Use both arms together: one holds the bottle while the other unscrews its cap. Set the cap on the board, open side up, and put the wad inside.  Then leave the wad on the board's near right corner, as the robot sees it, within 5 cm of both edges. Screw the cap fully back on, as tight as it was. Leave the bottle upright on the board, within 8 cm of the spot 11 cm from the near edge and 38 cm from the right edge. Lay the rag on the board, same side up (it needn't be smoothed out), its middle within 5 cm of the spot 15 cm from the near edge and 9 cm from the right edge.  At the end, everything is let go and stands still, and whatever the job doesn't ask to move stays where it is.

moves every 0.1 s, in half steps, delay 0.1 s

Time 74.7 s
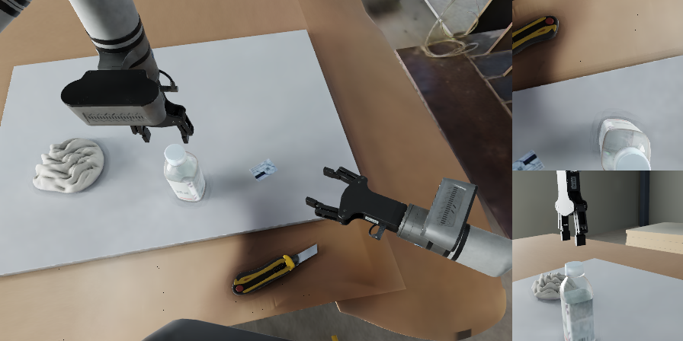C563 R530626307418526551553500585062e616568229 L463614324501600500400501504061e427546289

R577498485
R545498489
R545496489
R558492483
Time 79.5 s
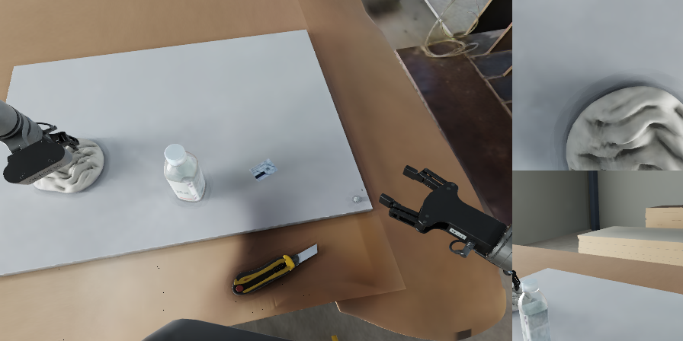C563 R556612302431526568570500571062e621550210 L389657341484595527416501446061e394558270

L498524502
L500524500
L502518498498500498460
L504514496498500498460
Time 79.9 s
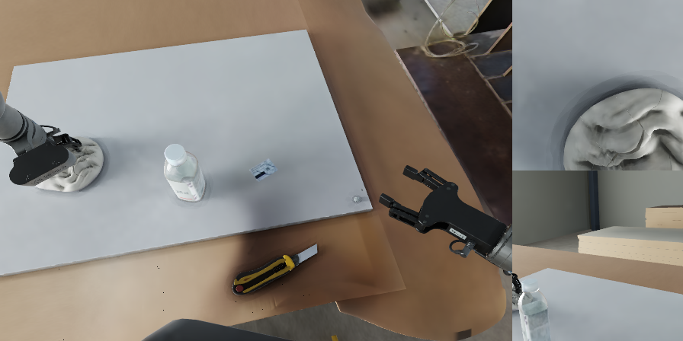C563 R556612302431526568570500571062e621550210 L387660342484595527416501446051e395560271

L507510493498500498460
L511512491498500498466
L513512490498500498478
L509512489496500498489
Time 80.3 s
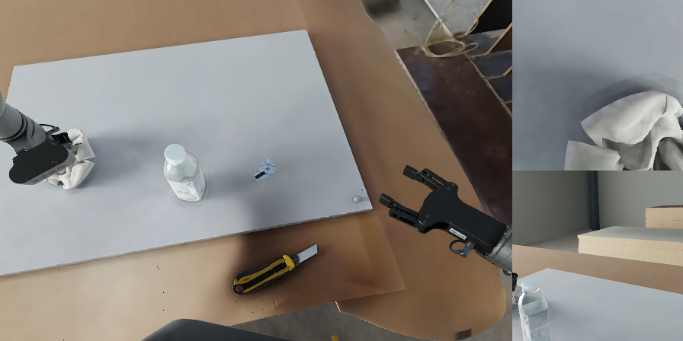C563 R556612302431526568570500571062e621550210 L387660343483594528416501446011e395561271

L509512489498500498491
L509512489498500498491
L509512489498500496491
L509502491
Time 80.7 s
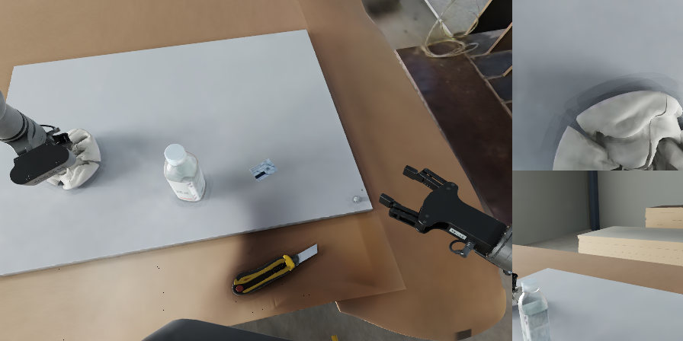C563 R556612302431526568570500571062e621550210 L387660343483594528416501446010e395560271

L509492491
L507484491
L504478496
L502472502
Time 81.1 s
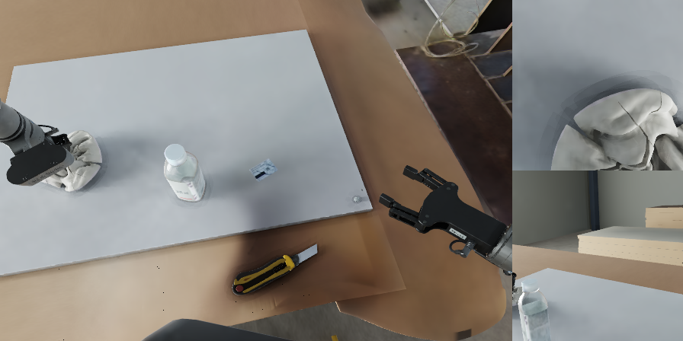C563 R556612302431526568570500571062e621550210 L388658341484595527416501446010e394559270

L502472504
L502474504
L502474502
L502474502
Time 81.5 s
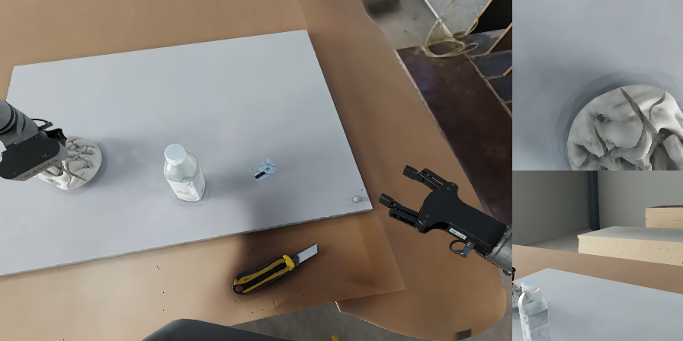C563 R556612302431526568570500571062e621550210 L388653341484595527416501445010e394556270

L502474502
L504484502
L502492502
hold
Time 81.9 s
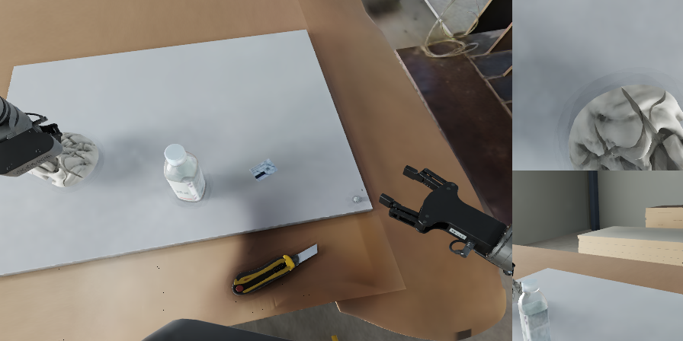C563 R556612302431526568570500571062e621550210 L388650341484595527416502445010e393554269

hold
hold
hold
hold
hold
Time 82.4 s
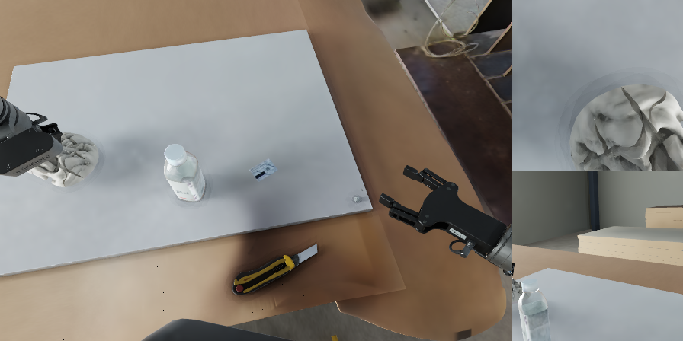C563 R556612302431526568570500571062e621550210 L388649341484595527416502445010e393554269

hold
hold
hold
L511500509500504500491e505504506
